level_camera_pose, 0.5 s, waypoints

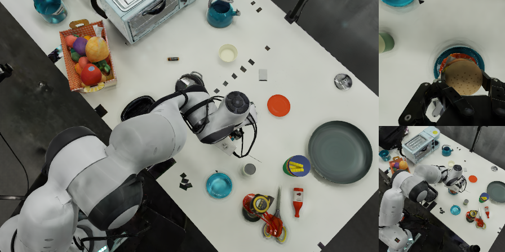R 131 1118 250, -1 100 0, -81 0 59, 64. Camera 1179, 0 97 23, 100 0 0
R533780312499600500419500559064

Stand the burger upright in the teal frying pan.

R533783313500600500420500561024
